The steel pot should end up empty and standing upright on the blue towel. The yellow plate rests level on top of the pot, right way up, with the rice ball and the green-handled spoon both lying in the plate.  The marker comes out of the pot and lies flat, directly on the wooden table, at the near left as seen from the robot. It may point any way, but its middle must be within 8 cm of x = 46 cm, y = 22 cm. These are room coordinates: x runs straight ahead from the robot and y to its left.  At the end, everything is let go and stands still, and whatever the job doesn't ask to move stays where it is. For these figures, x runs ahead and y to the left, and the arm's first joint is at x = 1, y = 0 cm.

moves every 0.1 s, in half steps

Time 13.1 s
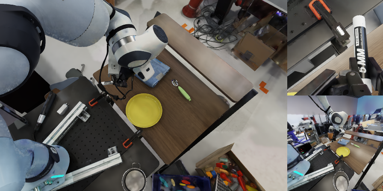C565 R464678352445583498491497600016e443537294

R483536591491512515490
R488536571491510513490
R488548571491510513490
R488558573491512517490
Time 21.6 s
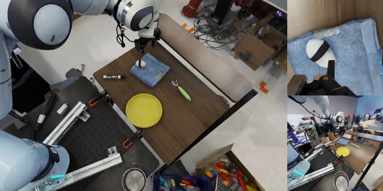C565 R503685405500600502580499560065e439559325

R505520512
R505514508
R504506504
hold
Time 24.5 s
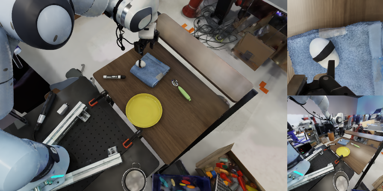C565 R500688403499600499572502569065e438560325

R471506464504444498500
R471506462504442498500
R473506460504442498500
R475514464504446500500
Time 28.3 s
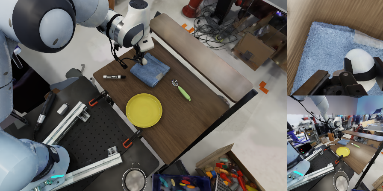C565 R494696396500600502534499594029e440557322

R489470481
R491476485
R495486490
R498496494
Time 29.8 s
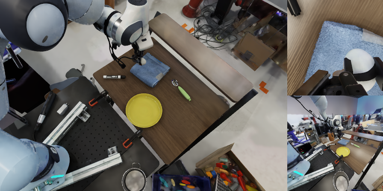C565 R492692393499600500534500594029e438554320

R504504504
R504504504
R502504502
hold
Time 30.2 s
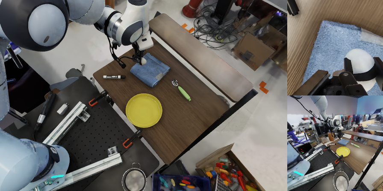C565 R493693394499600500534500594029e438554321

hold
hold
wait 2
R505500482500506500490
R509500467500512500490
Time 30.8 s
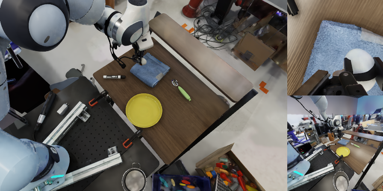C565 R493693393500600500536500593029e439554321

R515500437500520500490
R517500415502524500490
R516496399502528502490
R504488418504524502490
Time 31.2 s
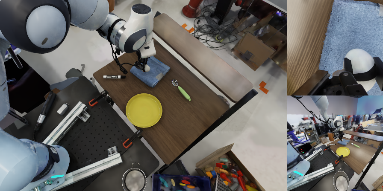C565 R498696383501600498546501589029e440553319

R498482418506526504490
R494480415506528504490
R495482403506532504490
R494482417506526502490
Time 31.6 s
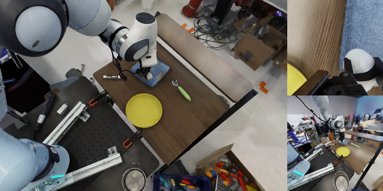C565 R501696372501600498557501582029e441550316

R497482413506526502490
R497482411506528502490
R500482402506532504490
R496482417506528504490
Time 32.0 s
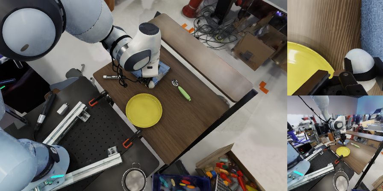C565 R504696360501600498567501574029e442548312

R496482415506526502490
R496484415506528502490
R497484406506530502490
R494484421506524502490
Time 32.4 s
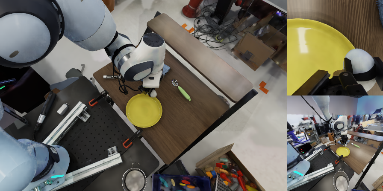C565 R507697348501600497576501565029e443546309

R496488419506526502490
R498494418506528500490
R499498414506530500490
R496498427506526500490
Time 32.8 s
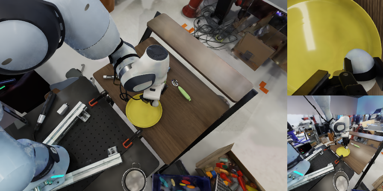C565 R510698336501600497583501555029e445545306

R495504439506524502490
R492506453506522500490
R493510461506522500490
R490508473506516500490
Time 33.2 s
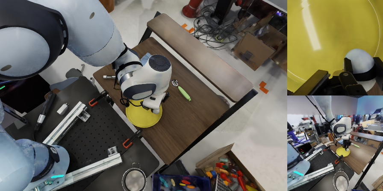C565 R511700329500600498588501547029e447545304

R489514483506512500490
R489518489506508500490
R489522491504506500490
R489522491504504500490
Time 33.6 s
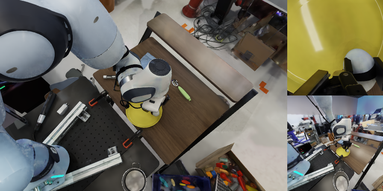C565 R511702327500600498590500544029e448546304

R490520493
R490520497504504500490
R492516497
R494514500
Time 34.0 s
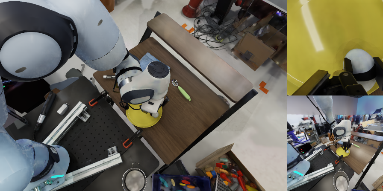C565 R510705326500600498590501543029e449547305

R496512500
R496508502
R498504502
R498502502506502500523
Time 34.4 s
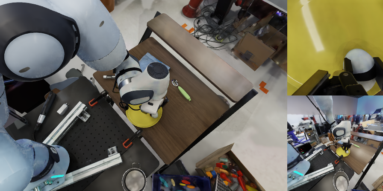C565 R510706326500600498591501543029e450548305

R498502502506502500523
R498502502506502500523
R498500500504498500515
R498500498502498500506
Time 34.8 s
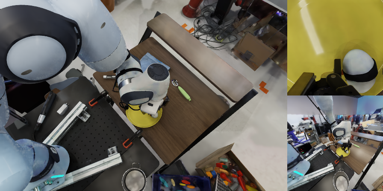C565 R510706327500600500591500541052e450548305

hold
hold
hold
hold
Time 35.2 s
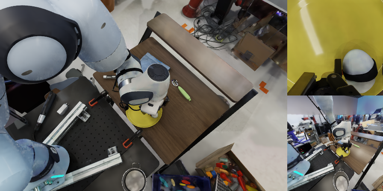C565 R510706327500600500591500542051e450548305

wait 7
R500480500
R500462500
R497420486500498500500
R492382471500496502500
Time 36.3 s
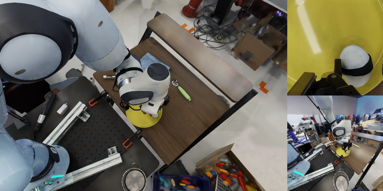C565 R511702326502600501591498542051e448545303

R479370432500492504488
R466372399500492506488
R457402382500492506491
R453432384499492508500
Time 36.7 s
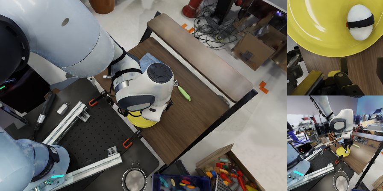C565 R511687313503600500589497545039e441535292

R454454394499492508500
R462470423500492506500
R470474425500492506500
R474474420502492504500
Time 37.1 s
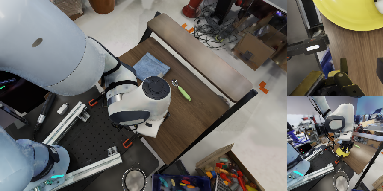C565 R507684300501600500588499548039e437531283

R477474410502492504500
R480474424502494502500
R480472422502494502500
R480472422502492500500
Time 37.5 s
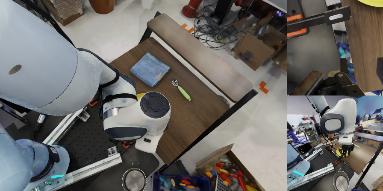C565 R505683288500600500587500550039e435528277

R479472412502492500500
R483476429502492500500
R484474427502492500500
R484474423502492500500
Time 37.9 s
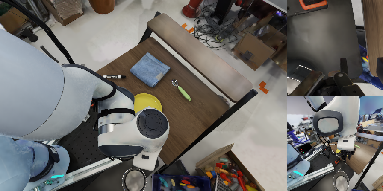C565 R503681276500600500585500552039e433527270

R482476416502492500500
R483478433
R485478441
R486478449
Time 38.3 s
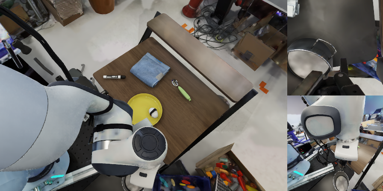C565 R502680265500600500584500554039e430526265

R486480451502494500500
R487482461
R489484465
R490484471
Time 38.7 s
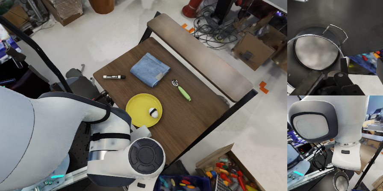C565 R501679260501600500583499555039e428525262

R490486473
R490486475
R490486475
R490486475502496502500
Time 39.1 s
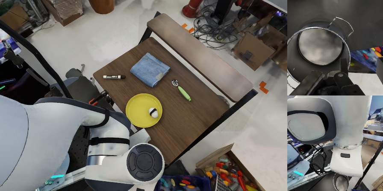C565 R500678257501600500583499556039e427525260

R492486479
R491486483
R491488485
R491488487
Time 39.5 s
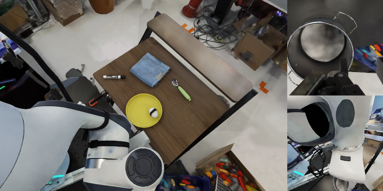C565 R500678255501600500583499556039e427525260

R491488489
R491488491
R493488491
R493488491
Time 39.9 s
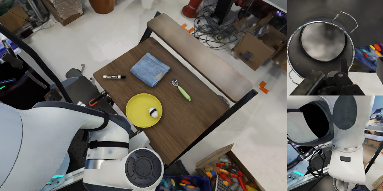C565 R500678255501600500582499557039e426525259

R493490491
R494490494
R496492498
R498494500
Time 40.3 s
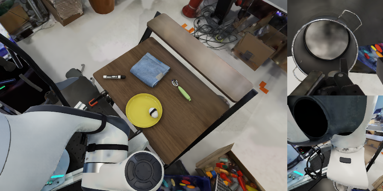C565 R499677254500600501582499557039e425525257

hold
hold
hold
hold
hold
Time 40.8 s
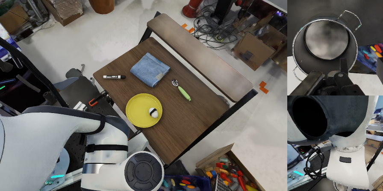C565 R499676254500600501582499557039e424525257

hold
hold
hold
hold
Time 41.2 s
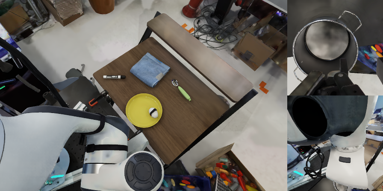C565 R499676254500600501582499557039e424525257

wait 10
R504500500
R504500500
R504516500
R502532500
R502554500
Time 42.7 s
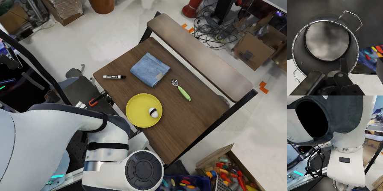C565 R499678255500600502583499556039e427525260

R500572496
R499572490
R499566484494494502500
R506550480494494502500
